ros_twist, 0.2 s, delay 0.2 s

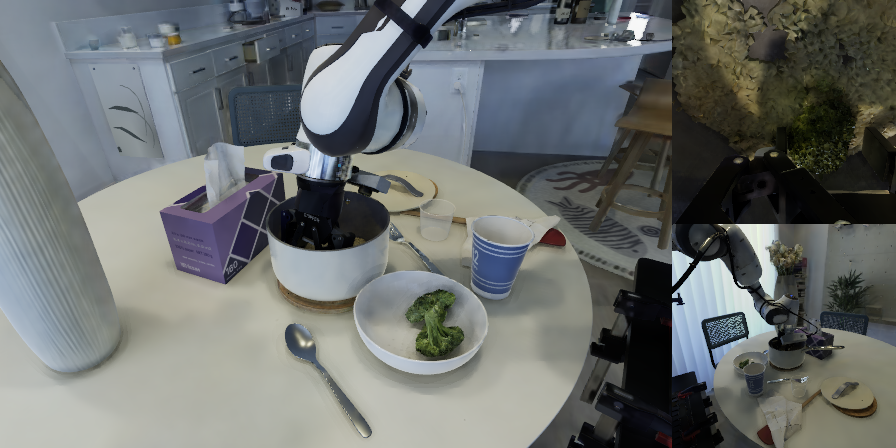R 637 121 37, 1 27 -96, -99 15 3, 60. Camera 302 503 435, 50 -70 -51, -82 -57 -3

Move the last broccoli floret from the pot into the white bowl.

twist: {linear: {x: -0.002, y: 0.001, z: 0.002}, angular: {x: -0.01, y: 0.00, z: -0.01}}
gripper: {position: 0.006}
